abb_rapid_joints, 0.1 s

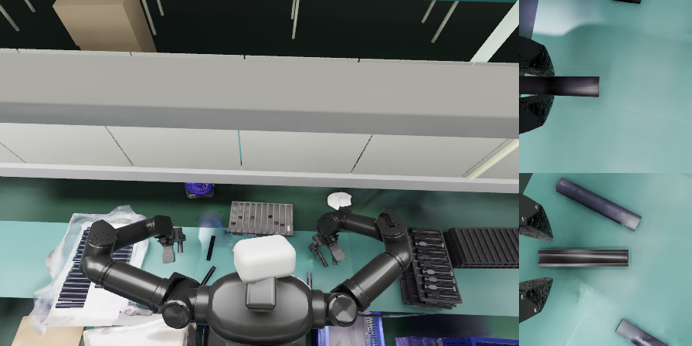R joints 80 -127 -46 -104 61 -45 28, 332 -287 44, 0 0 -100, -47 88 0, 44. L joints 48 111 7 -108 -46 -21 -28, 337 415 66, 15 1 -99, -18 98 -2, 20. Camera -83 7 1436, 52 1 -85, 3 -100 1
T_ROB_R: MoveAbsJ [79.7,-127.3,-46.0,-104.3,61.5,-44.8,27.8], vmax, fine, tool0;
T_ROB_R: g_MoveTo 43.9;
T_ROB_L: MoveAbsJ [48.5,110.7,7.4,-108.2,-46.4,-20.9,-27.8], vmax, fine, tool0;
T_ROB_L: g_MoveTo 20.0;

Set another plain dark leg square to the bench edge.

T_ROB_R: g_MoveTo 45.4;
T_ROB_L: MoveAbsJ [48.8,117.4,6.9,-105.3,-46.3,-28.0,-22.8], vmax, fine, tool0;
T_ROB_L: g_MoveTo 8.3;
